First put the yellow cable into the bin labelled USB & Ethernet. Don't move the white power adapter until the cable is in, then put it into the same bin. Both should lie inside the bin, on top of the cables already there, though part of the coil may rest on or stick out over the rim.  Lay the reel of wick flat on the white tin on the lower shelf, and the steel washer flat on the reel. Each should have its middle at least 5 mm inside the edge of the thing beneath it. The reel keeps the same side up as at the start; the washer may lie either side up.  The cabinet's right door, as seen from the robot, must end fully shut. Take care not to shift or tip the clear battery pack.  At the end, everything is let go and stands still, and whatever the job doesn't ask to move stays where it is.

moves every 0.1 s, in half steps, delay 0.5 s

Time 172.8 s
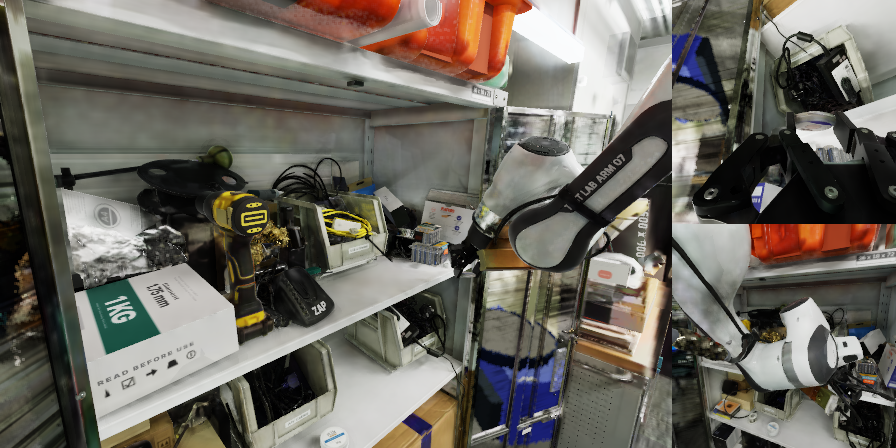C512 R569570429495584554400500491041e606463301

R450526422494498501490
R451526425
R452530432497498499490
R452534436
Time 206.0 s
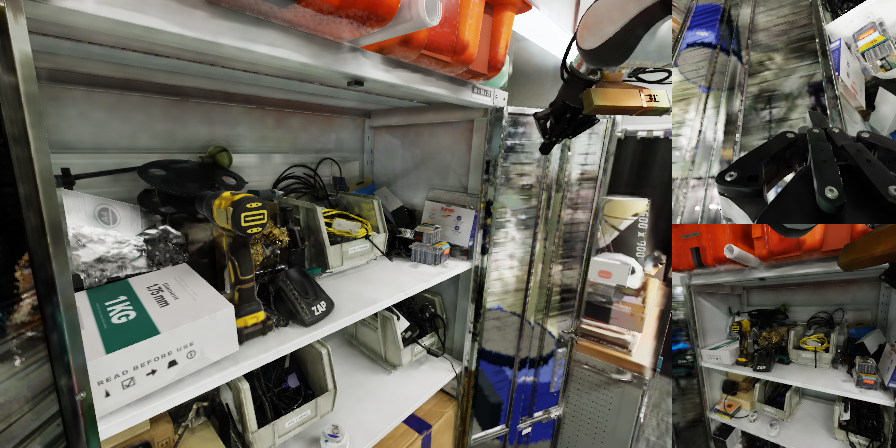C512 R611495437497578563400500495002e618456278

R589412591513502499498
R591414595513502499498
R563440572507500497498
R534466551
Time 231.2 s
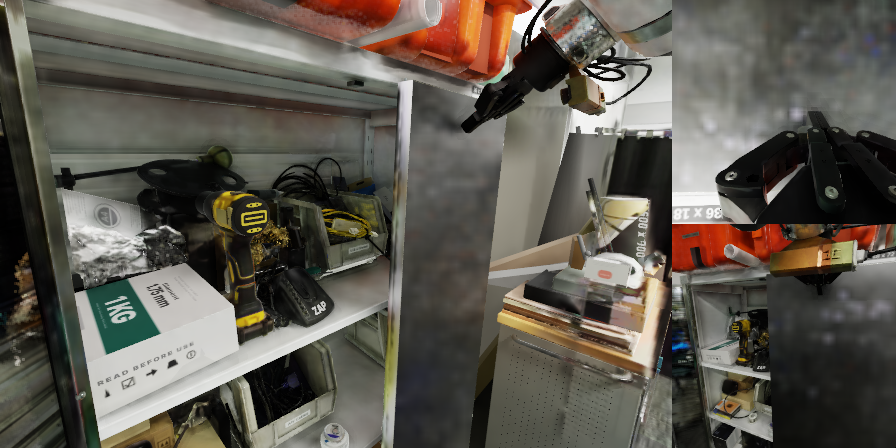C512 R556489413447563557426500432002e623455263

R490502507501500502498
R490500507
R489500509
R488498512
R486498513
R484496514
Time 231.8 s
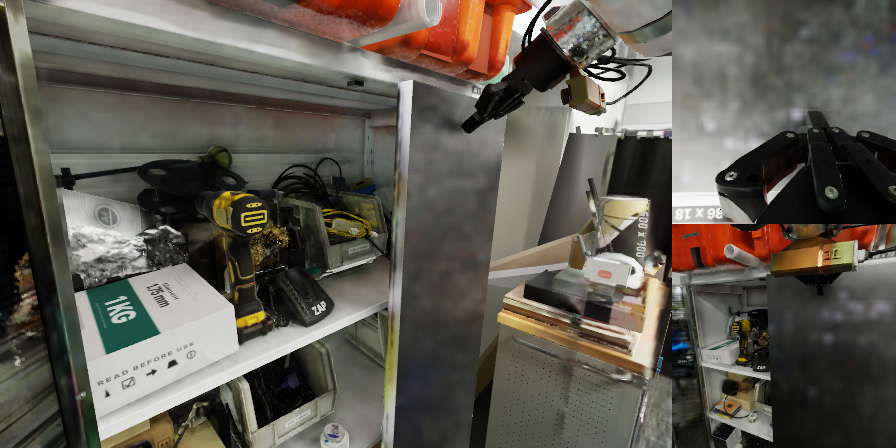C512 R556489413447563557426500433002e623455263

R486496513
R487496510
R491494509
R492494506
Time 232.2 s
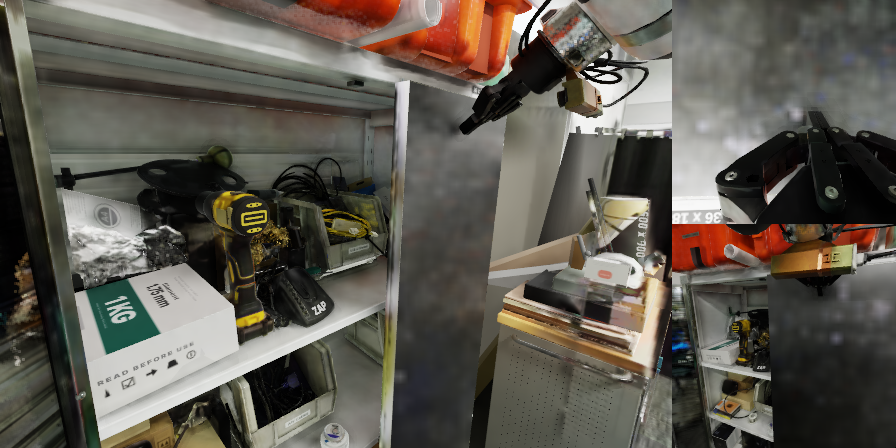C512 R556490414447563557426500433002e623455264

R494494505
R495494502
R495494502
R495496502
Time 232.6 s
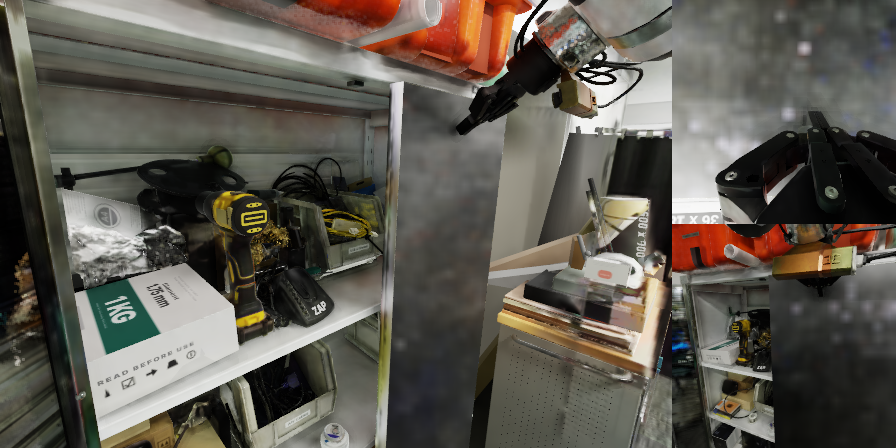C512 R555490415447563558426500433002e622455265

R496498502
R496498502
R496498502
R496498502
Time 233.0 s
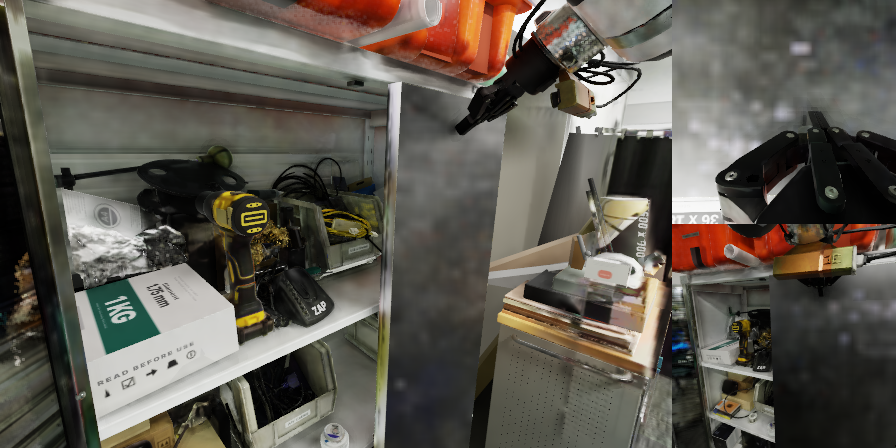C512 R554490415447562558426500433002e621455265

R496498502
R496498502
R496498502
R496498502
R496498502
R496498502
R514500478501500502514
R534502454501500502508
R535502451501500502506
R541508440501500502517
R540514434500498500520
R541520431500498500537
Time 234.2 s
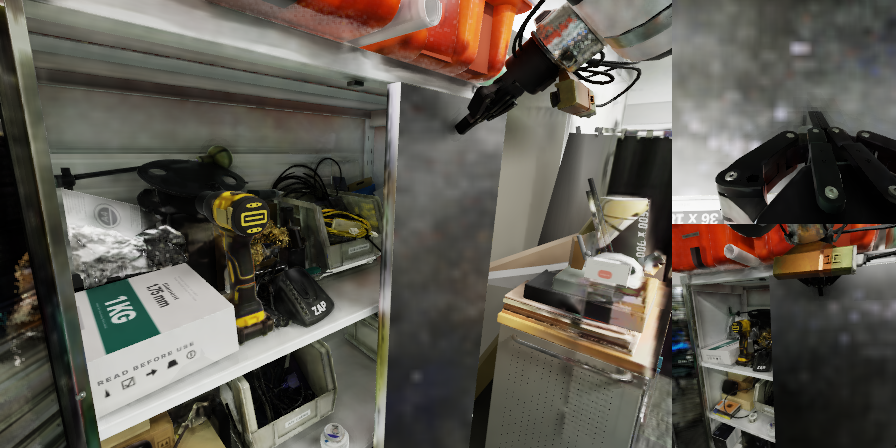C512 R554490415447562558426500433004e622455265

R541524431499500498528
R541526431499500498539
R538524437501500497530
R533524441501500497521
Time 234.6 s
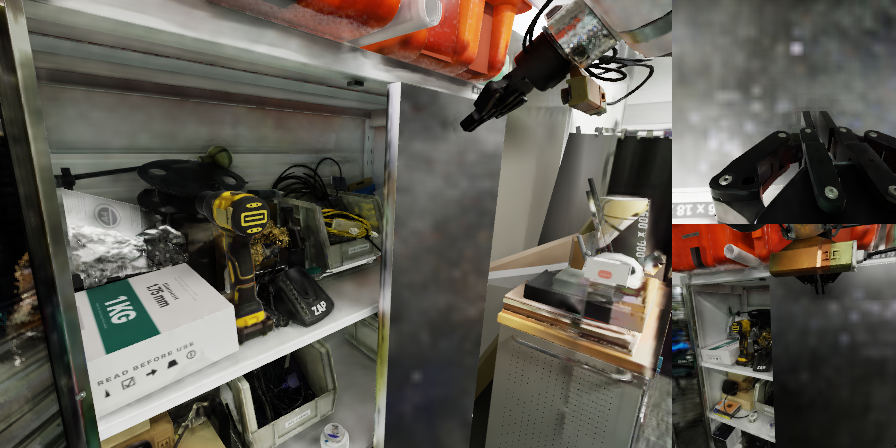C512 R557488412447561558426499433021e624456261

R527520453500500496512
R525520458500500496522
R525520463500500496519
R525520463500500496517
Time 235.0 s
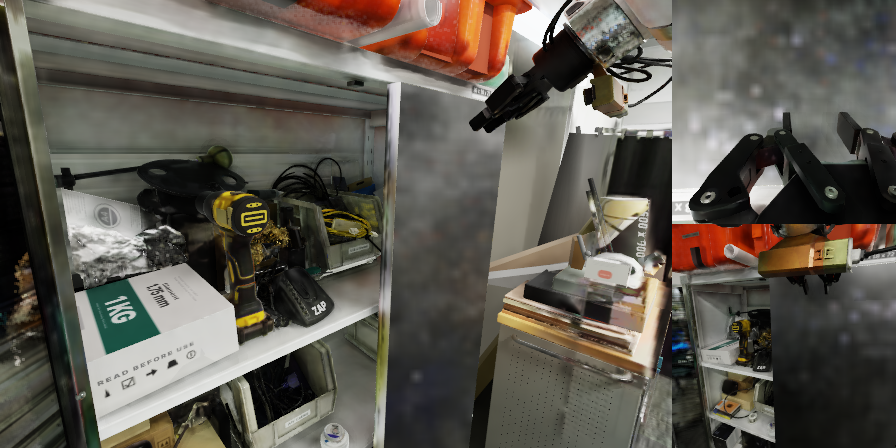C512 R561489406446561558426498433052e627457256

R526520460500500496508
R526520460
R523520463
R521518469
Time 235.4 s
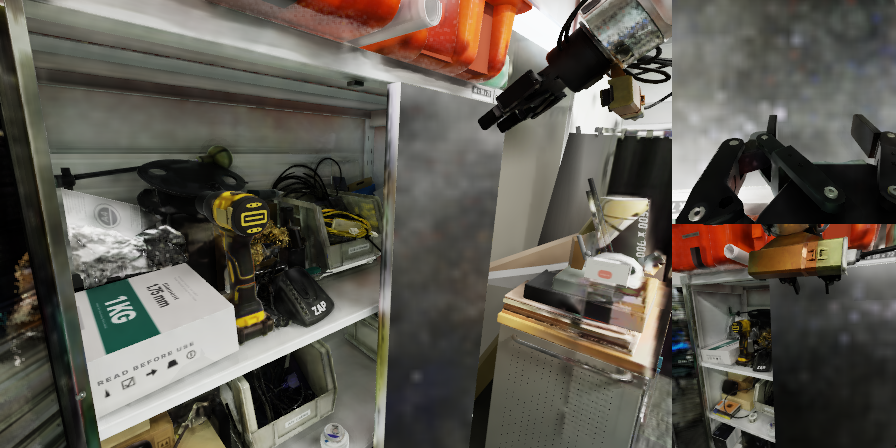C512 R562490402445560558426498433076e630458252

R516518473499500494500
R516516477499500494500
R516516477499500494500
R517516479499500494500
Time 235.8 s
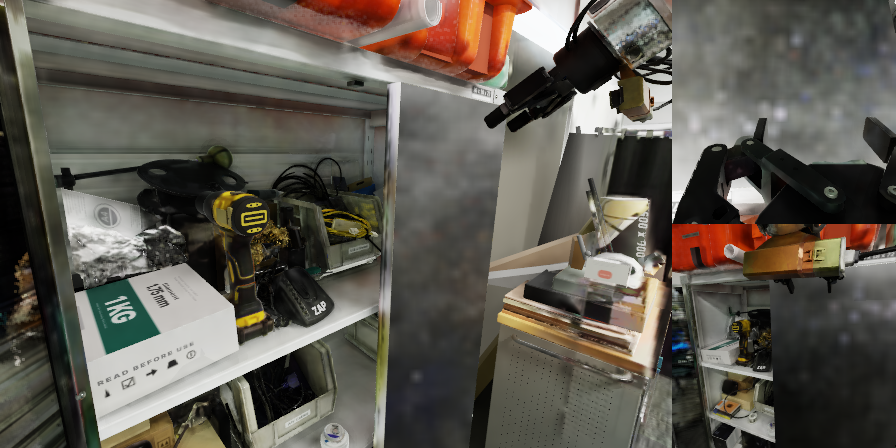C512 R564491400445560558426498433088e631458250

R515514480
R510510483
R504506489
R499502494
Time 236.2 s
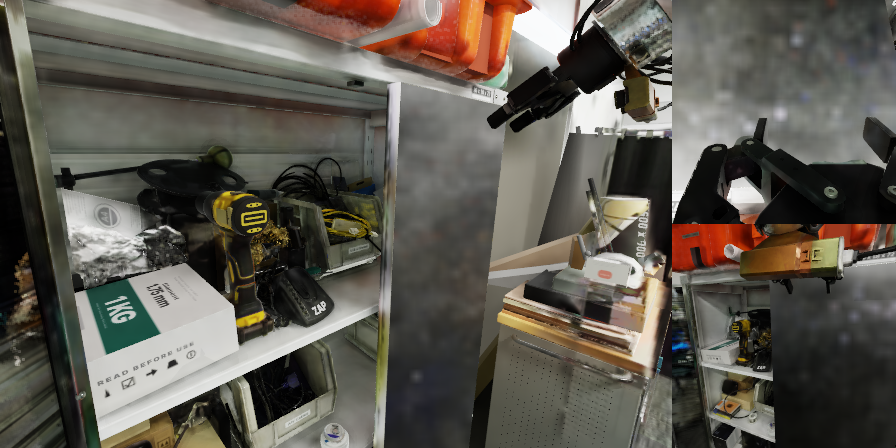C512 R564491399445560558426498433088e632459248

hold
hold
hold
hold
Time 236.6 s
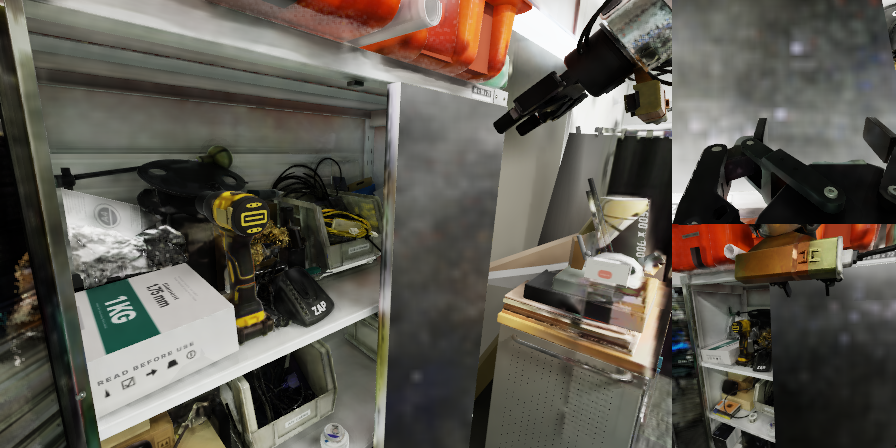C512 R566493397447561558426500432088e632460246

R500500504
R500498504
R500498504
R500498504
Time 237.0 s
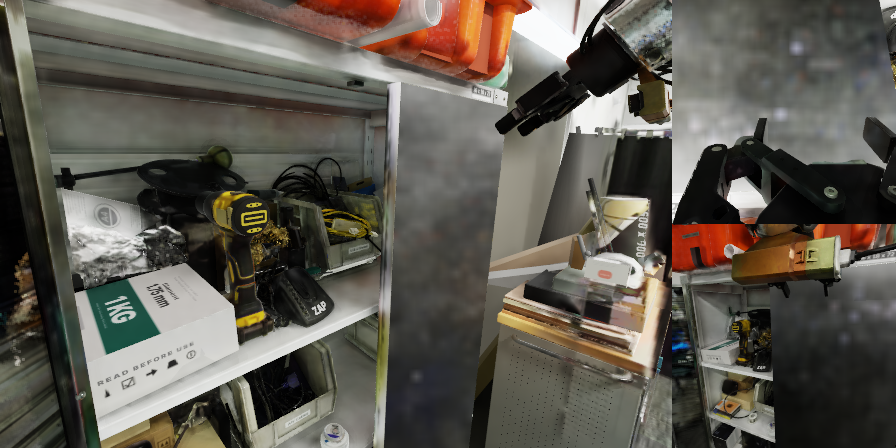C512 R566493396447561558426500432088e632460245

R500498504
R500498504
R498498505
R498498505
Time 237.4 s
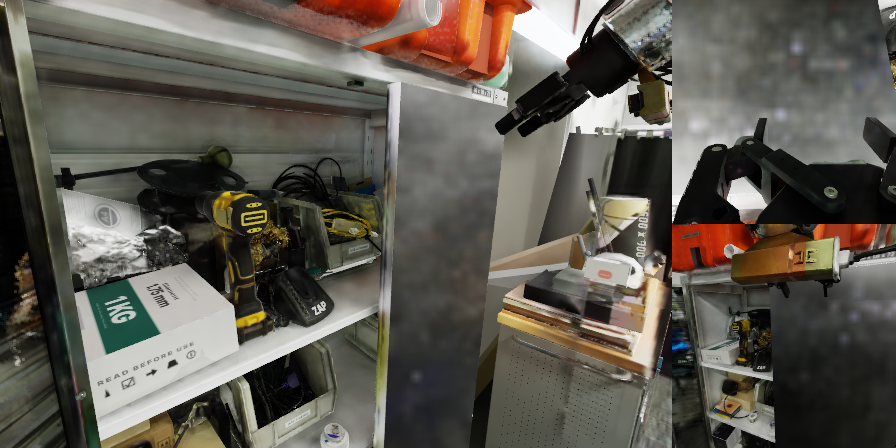C512 R566493396447561558426500433088e632460245

R498498505
R500498504
hold
hold
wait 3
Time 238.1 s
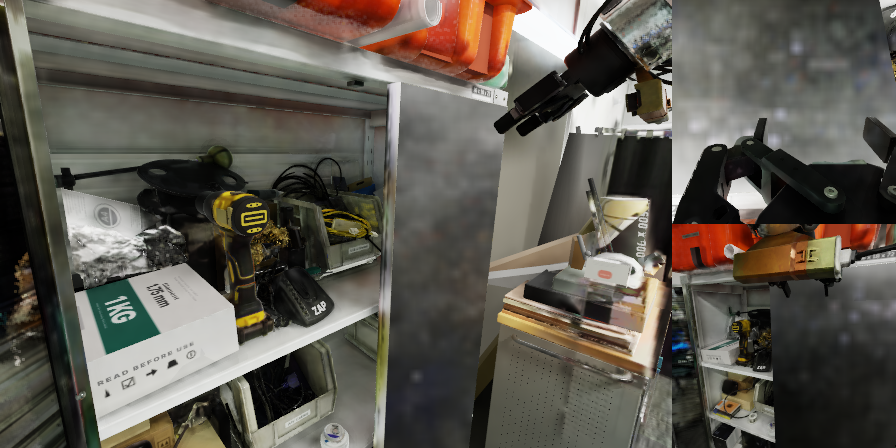C512 R566493396447562558426500433088e632460246

done
